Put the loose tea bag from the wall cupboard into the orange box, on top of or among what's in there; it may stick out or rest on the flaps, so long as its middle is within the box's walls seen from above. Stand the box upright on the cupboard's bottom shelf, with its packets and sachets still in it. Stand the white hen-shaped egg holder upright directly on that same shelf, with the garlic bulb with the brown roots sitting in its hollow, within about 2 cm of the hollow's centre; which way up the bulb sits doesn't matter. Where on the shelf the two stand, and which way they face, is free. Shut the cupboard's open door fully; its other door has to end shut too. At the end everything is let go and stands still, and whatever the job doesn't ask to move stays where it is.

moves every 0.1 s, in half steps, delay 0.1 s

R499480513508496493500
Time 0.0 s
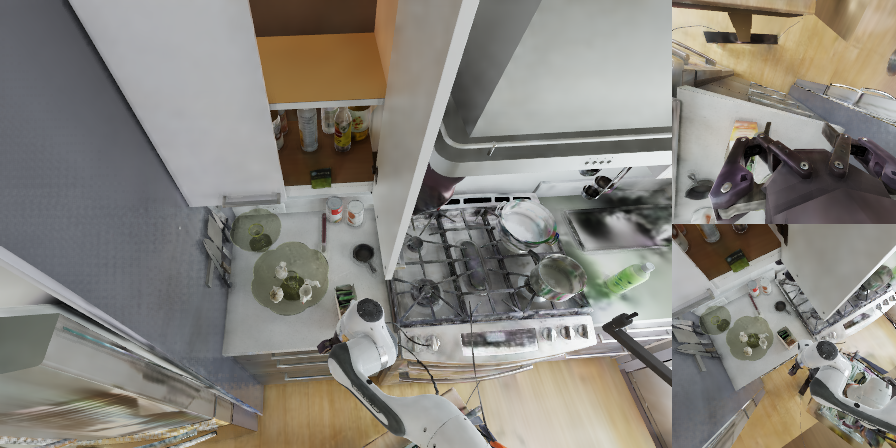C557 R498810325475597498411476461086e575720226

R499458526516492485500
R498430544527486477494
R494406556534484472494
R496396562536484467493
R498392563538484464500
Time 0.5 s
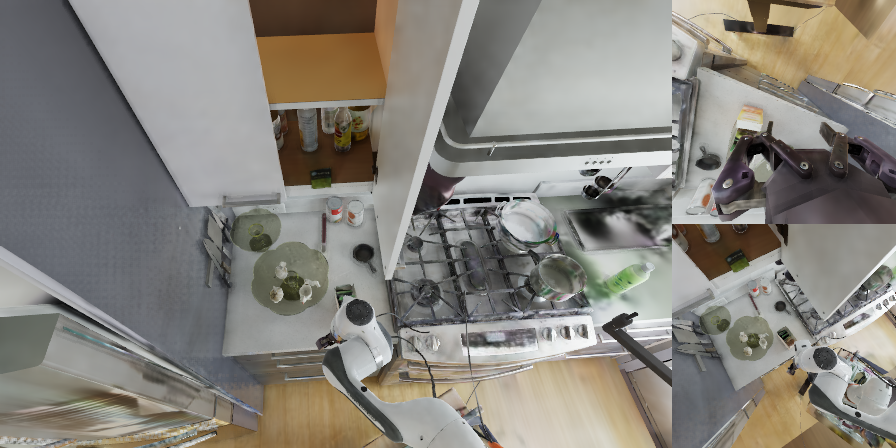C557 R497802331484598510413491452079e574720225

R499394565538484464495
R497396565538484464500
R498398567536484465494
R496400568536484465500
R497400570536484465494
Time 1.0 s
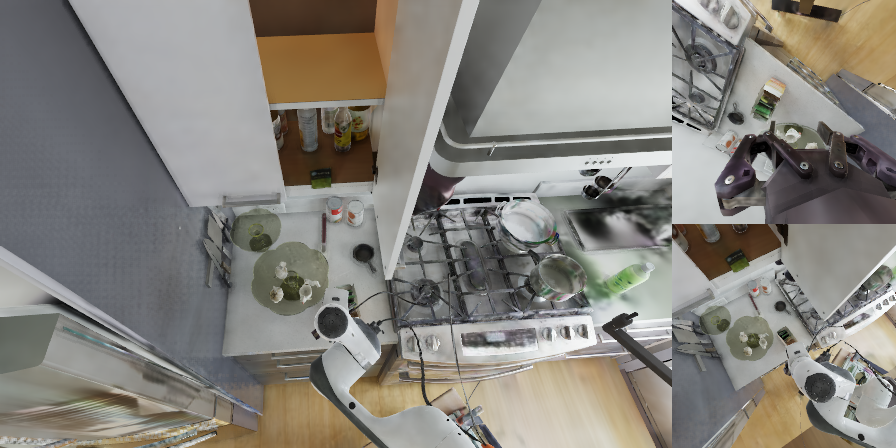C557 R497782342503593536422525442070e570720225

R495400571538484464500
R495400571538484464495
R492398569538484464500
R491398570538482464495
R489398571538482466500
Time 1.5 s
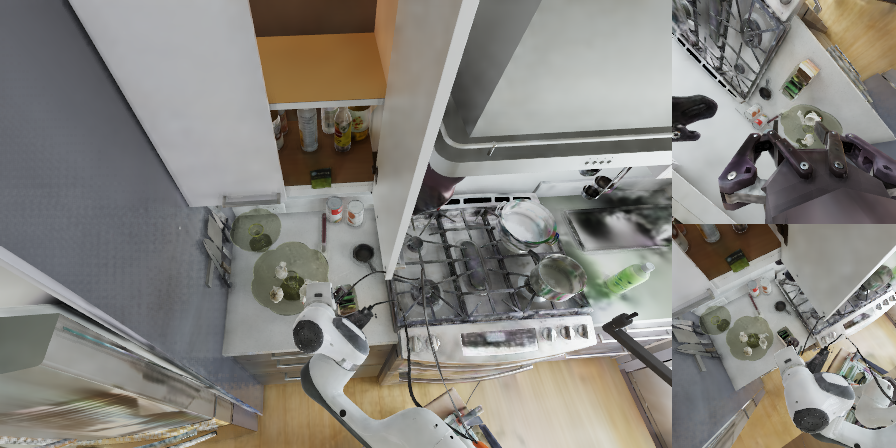C557 R496766352516580557435552444064e567719226

R488400573538480466493
R484400575538478466500
R482402576539476468494
R479404574539476468500
R479406573539476468495
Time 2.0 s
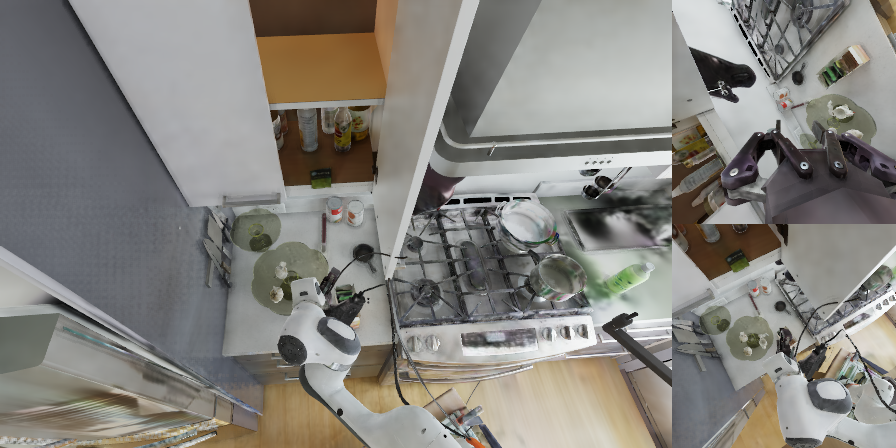C557 R494747365522557580457579456053e564719228

R479408573539476468500
R476408571541476467495
R476410571542476469500
R473410570542476469493
R473412568540476472500
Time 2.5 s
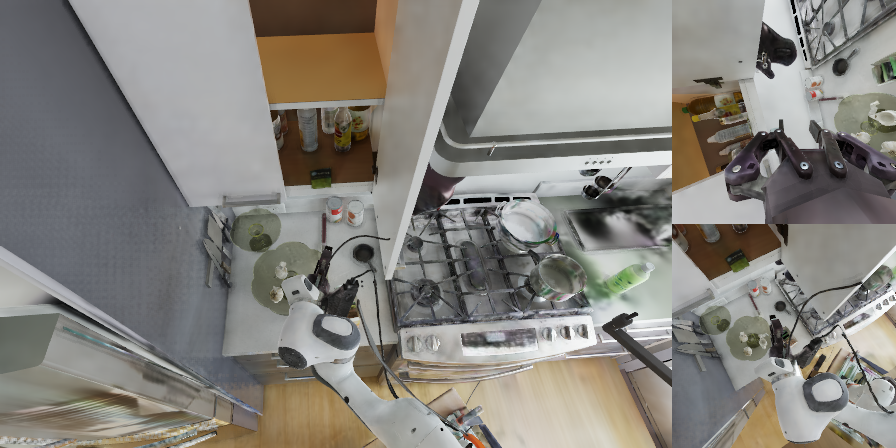C557 R492732377518529594480595474047e562719230

R471412569541476473495
R470412572541476473500
R473428581533480481500
R479446585523486487500
R480460583514490492500
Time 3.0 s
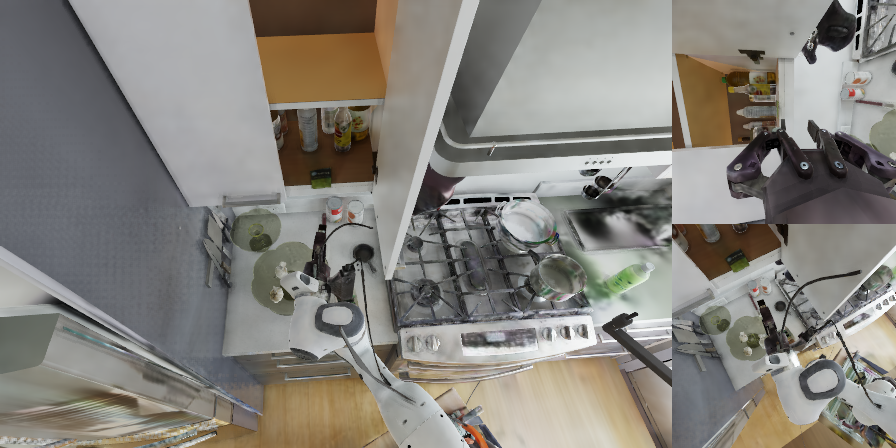C557 R489719387510506599497600494042e560719234

R481470567509492496500
R482478560506494500500
R485482551504494500500
R488484546503494501500
R491486542503494501500
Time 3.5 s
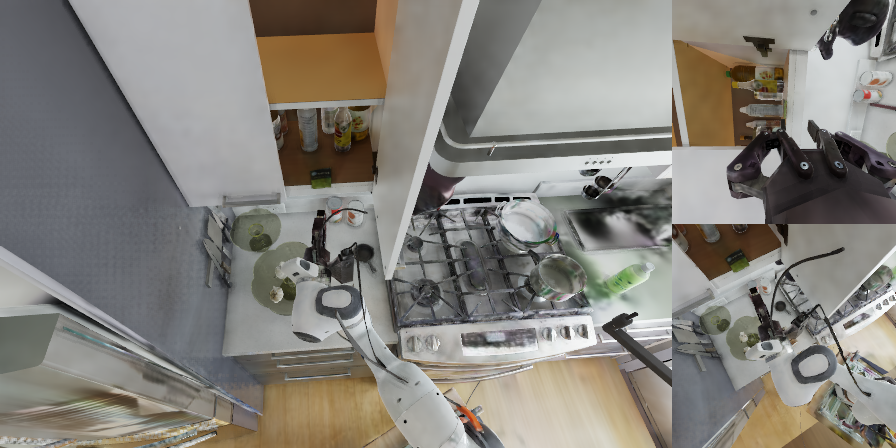C557 R488717397507501600501600499042e558719243

R493486537
R494486534
R494486534
R493488533
R492488529
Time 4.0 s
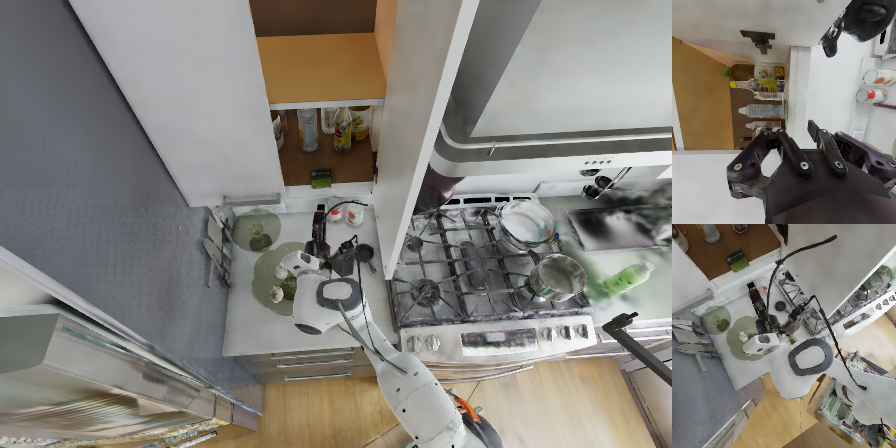C557 R488716401507501600501600499042e557720247

R492488524
R492488518
R492488514
R494488511
R494488511
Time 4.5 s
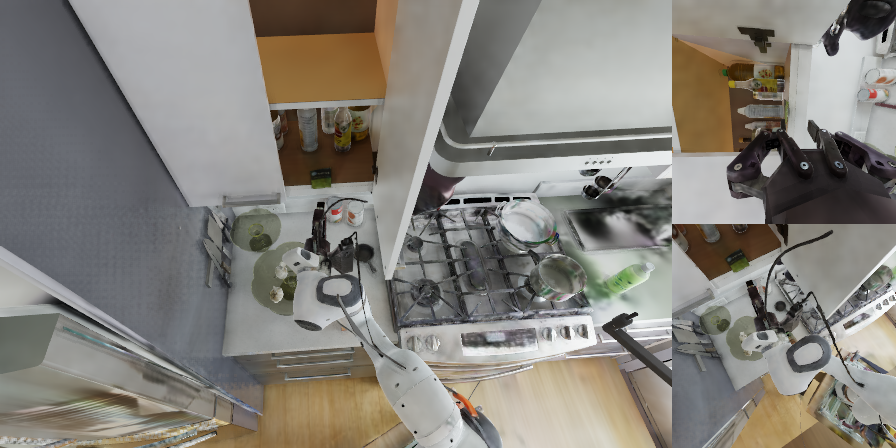C557 R488716403507501600500600499042e557720249

R495490510
R497494510
R498498505
hold
hold
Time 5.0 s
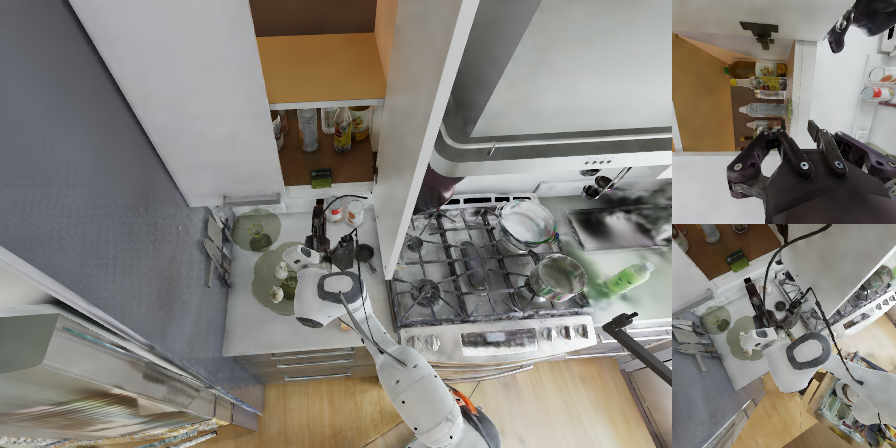C557 R487715405505500600500600500042e557720251

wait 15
R503500514
R505500530
R506500554500502500495
R505500575500502500495
R503500587500500500494
R500502590
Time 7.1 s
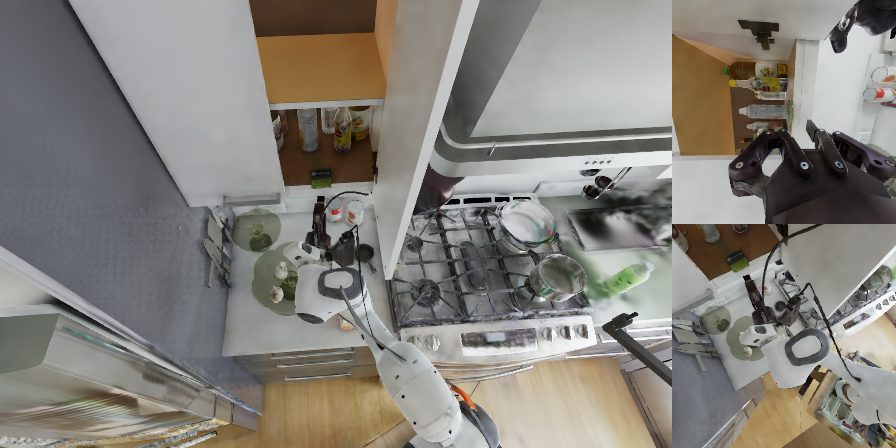C557 R488715408506500600500600500036e556721253

R498500584
R496498579
R495496560
R493496543
R492496529
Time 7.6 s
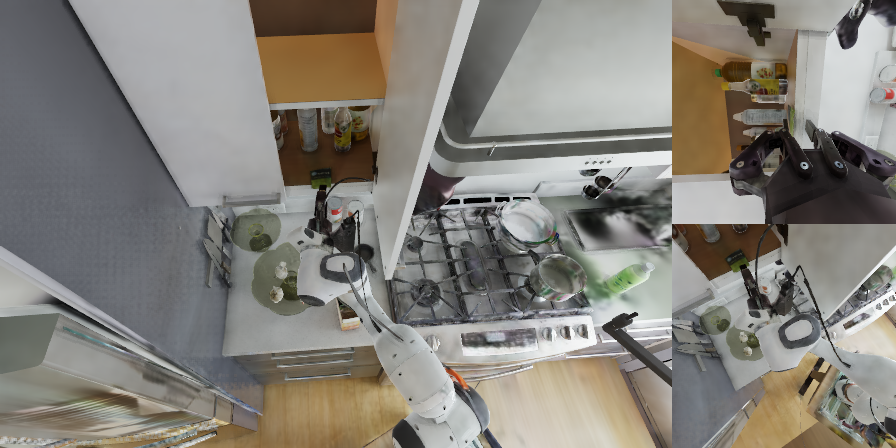C557 R489715419506500600499600500034e555723262

R493496522
R494496517
R496498517
R496500517499498496466
R499502513499500498466
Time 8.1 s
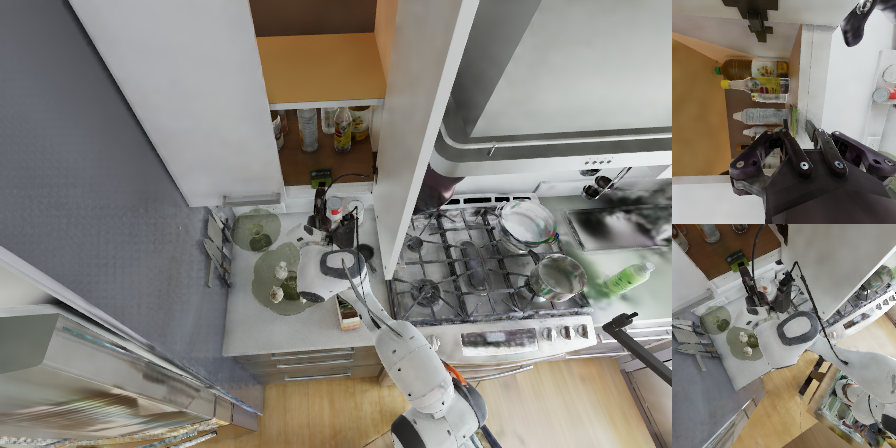C557 R488715421505500600500600500030e554724265

R499502509500500500470
R501500504500500500480
R500500500500500500490
hold
R501494480
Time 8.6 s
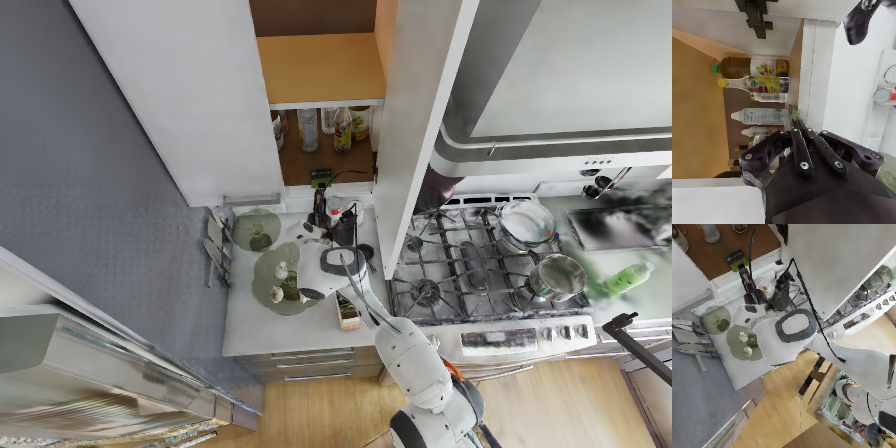C557 R488715423505500600500600500004e554724266

R500490466
R499482436
R498478411
R503486413
R507492401
R512500392496506500496
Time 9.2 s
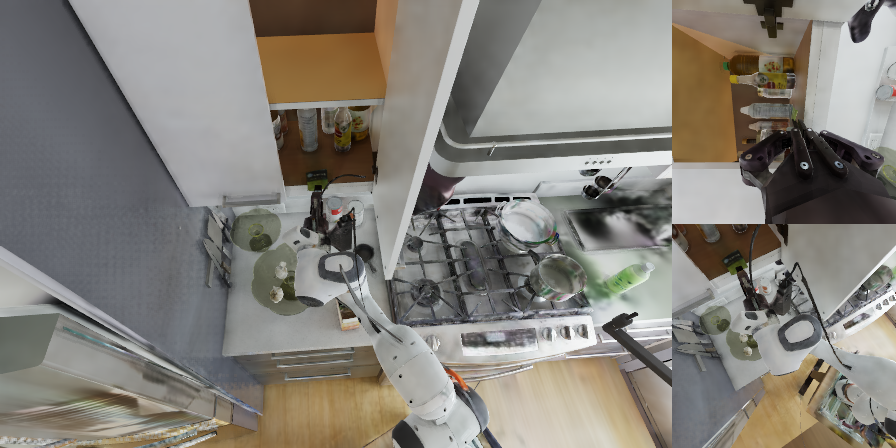C557 R485709414503498600500600502004e555722260

R514506396496506500496
R517512388496506500496
R519516381496508500496
R521522376496508500496
R524522401496510500496
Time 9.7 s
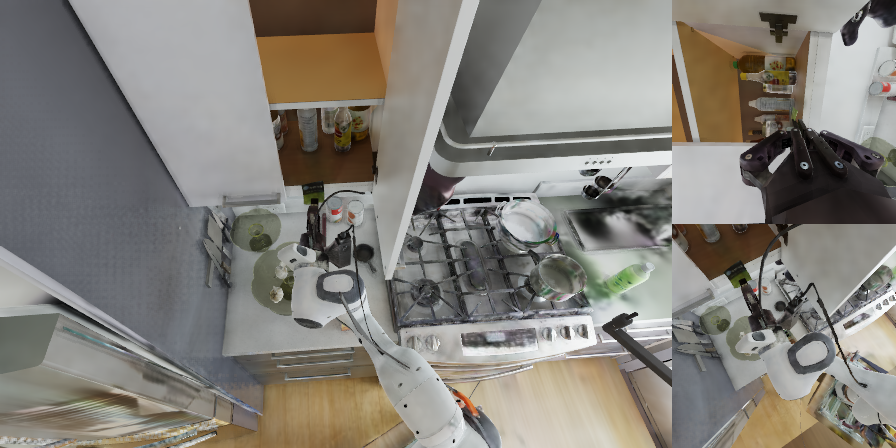C557 R483707399501499600500600501004e557720247

R526528400494510502496
R529534397491510504496
R528538389489508504496
R528534406490508502496
R532540404486508503496
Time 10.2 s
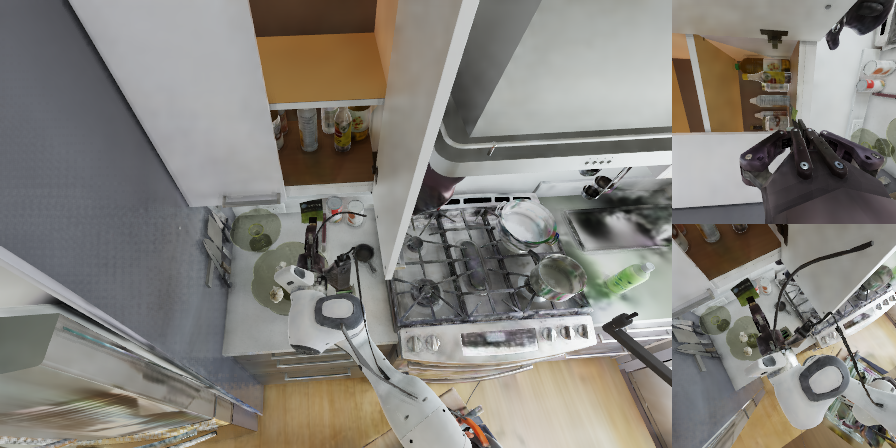C557 R483708384501502600498600498004e561719235

R535548401482508505496
R536558394477508507496
R535550414482508505496
R543562417479510508496
R550576423474512510496
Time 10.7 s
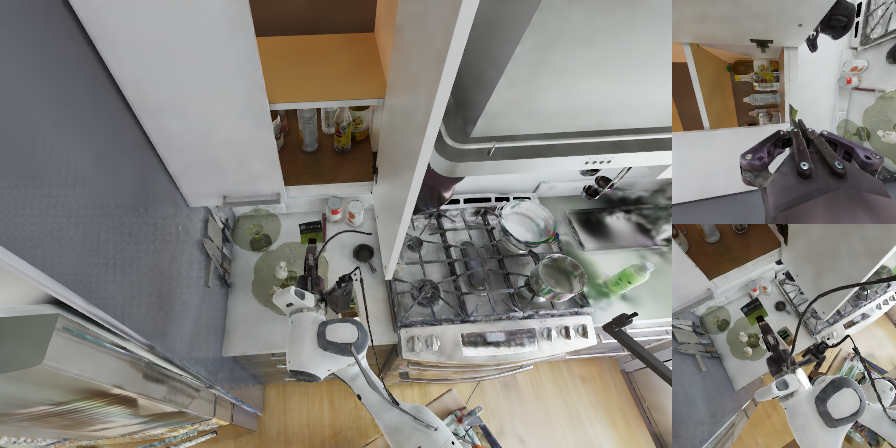C557 R483713370501511599494599489004e565720224

R553592422468512512496
R557604431466514513496
R561612442466514513496
R561614453466516513496
R563620463464516512496
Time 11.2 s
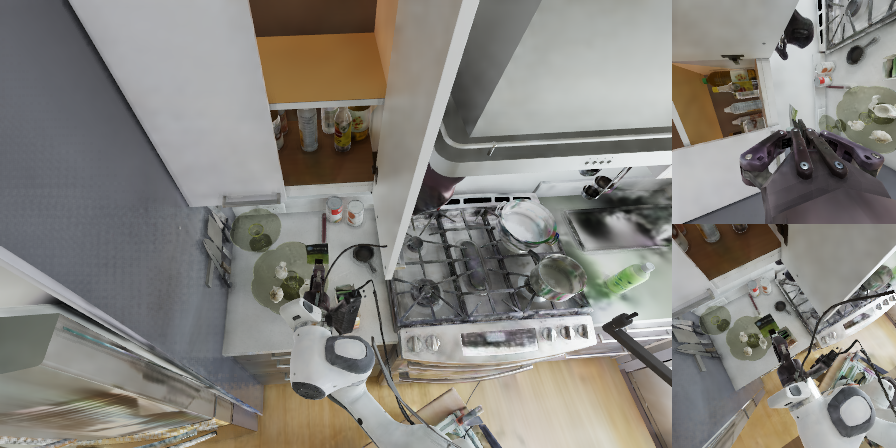C557 R488726361503529596484594471004e570721218

R562620467464518512496
R561618468464518512496
R558618467465518514496
R558618467465516514496
R557614465466516513496
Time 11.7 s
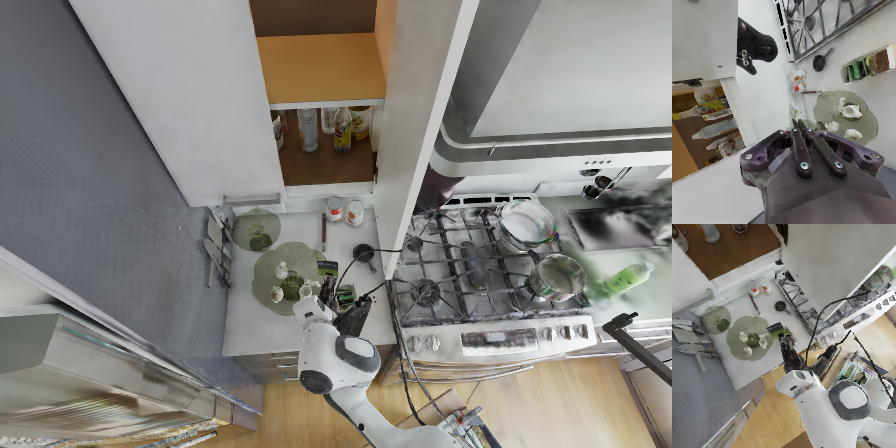C557 R494744359506548587472585455004e573721217

R559616464466516511496
R558616463464516512496
R556614461464516512496
R556614461464516512496
R555616459464516512496
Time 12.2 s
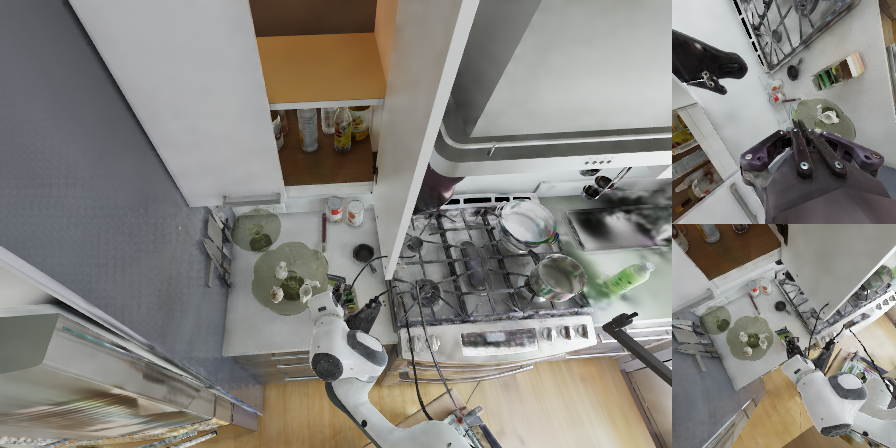C557 R500759358507563577462573444004e575721218

R553614460464516512496
R551616461464514512496
R551618461462514512496
R549618460462514512496
R540616465468512510496
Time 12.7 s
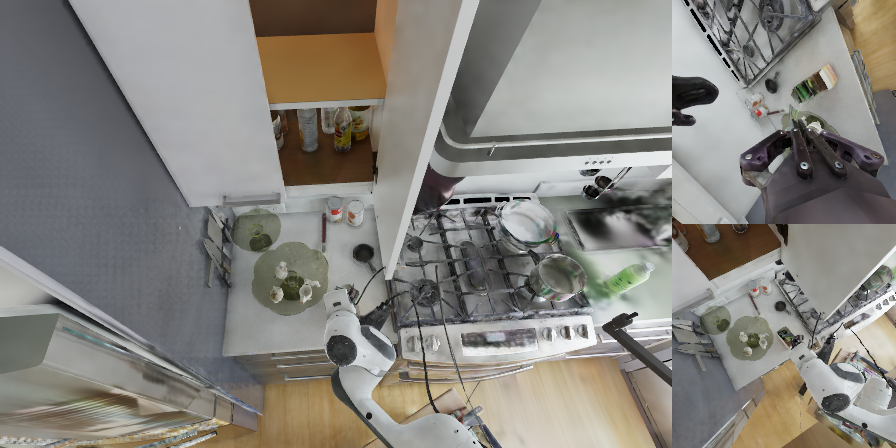C557 R508778355505578562450556434004e577721220

R532608471475510507496
R522596474481506505496
R514580475484504504496
R511570479488504502496
R509560479490504502496
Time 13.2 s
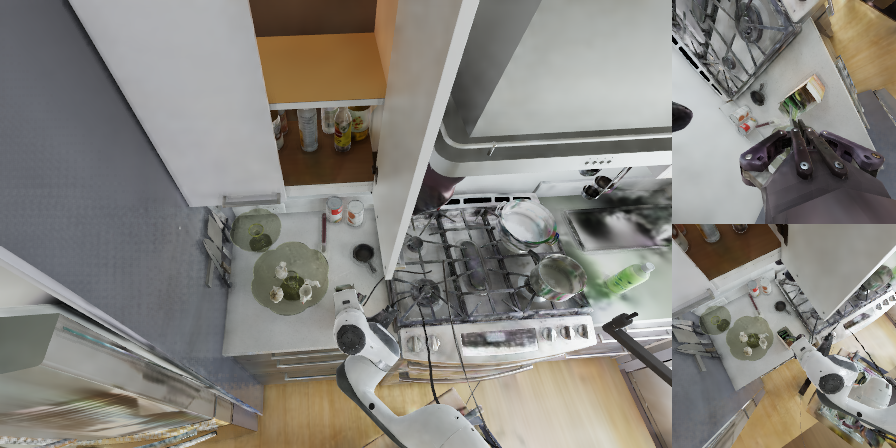C557 R511791355505584554446548431004e577720223

R507554480492504501496
R510550481494504502496
R510546481494504502496
R512546482494506502496
R514544482494506500496
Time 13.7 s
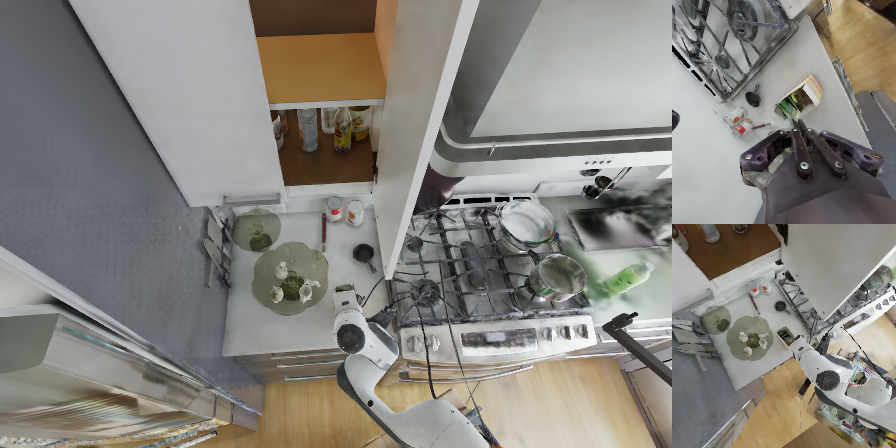C557 R510796355503585553447546429004e576720225

R514542482496506500496
R514536482496506501496
R514530482496506501496
R517526483496508500496
R519524482496508500496
